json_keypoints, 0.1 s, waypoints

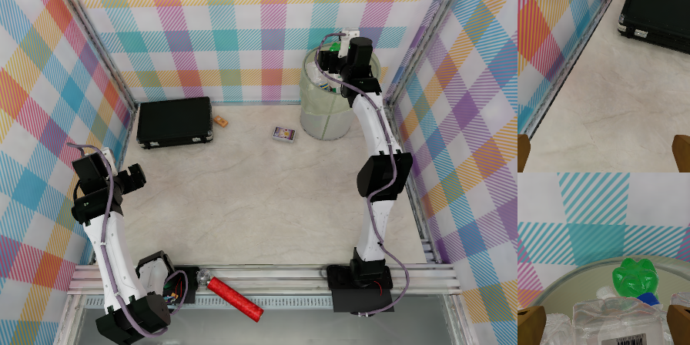R 640 -248 355, 96 9 -26, 9 -100 0, 79. L 235 415 253, 65 30 -70, 42 -91 0, 92. Camera -159 -1 970, 50 1 -87, 0 -100 -2
{"right": {"points": [524.9, -258.3, 386.2, 635.7, -198.8, 354.6, 644.7, -297.0, 354.9]}, "left": {"points": [157.6, 379.9, 337.2, 258.4, 364.5, 252.7, 211.7, 466.1, 252.6]}}

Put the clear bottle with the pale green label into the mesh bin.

{"right": {"points": [522.4, -261.5, 393.1, 634.4, -203.0, 362.9, 642.1, -302.4, 363.5]}, "left": {"points": [157.4, 379.7, 337.3, 258.0, 363.9, 252.6, 211.8, 466.1, 252.9]}}
